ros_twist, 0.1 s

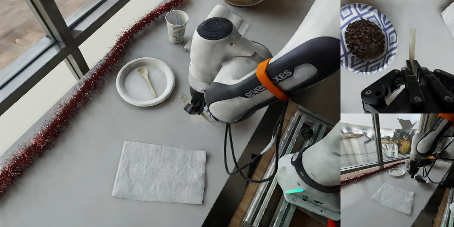R 369 8 70, -3 0 -100, 21 98 -1, 10. Camera 260 346 735, 25 -37 -90, -84 -55 0

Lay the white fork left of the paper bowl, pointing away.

twist: {linear: {x: -0.035, y: 0.073, z: -0.066}, angular: {x: -0.02, y: 0.00, z: -0.14}}
gripper: {position: 0.000}
